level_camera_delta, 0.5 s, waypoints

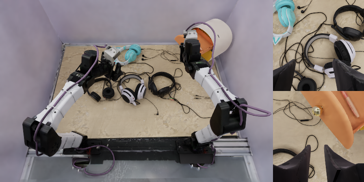R 277 712 619, 15 44 88, 98 -17 -8, 24. L -97 699 509, 63 43 64, 72 0 -70, 63. Camera 954, 0 88 48, 100 0 0

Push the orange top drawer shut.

R532519523518530503501 L500501500499500500499
